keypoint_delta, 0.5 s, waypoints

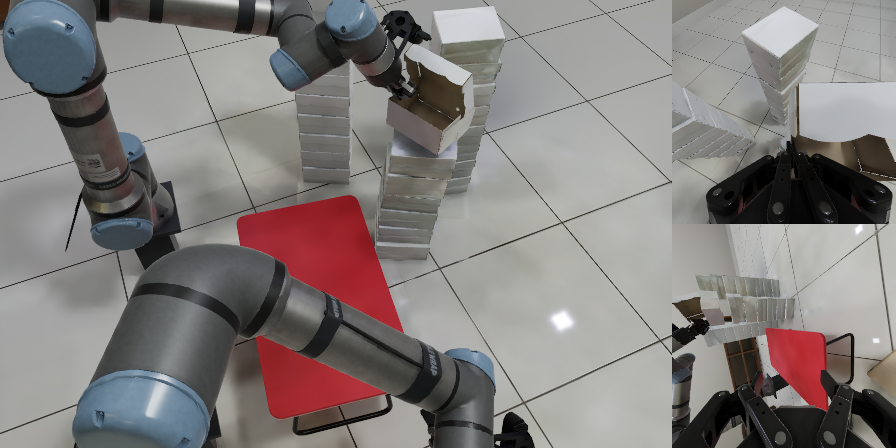R 152 940 358, -26 48 83, 1 87 -50, 88. L 131 785 936, 37 85 39, 73 0 -69, 3. Camera 1088, 0 80 60, 100 0 0

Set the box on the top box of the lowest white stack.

R500500500500500500500500500 L501510503496500502502500496
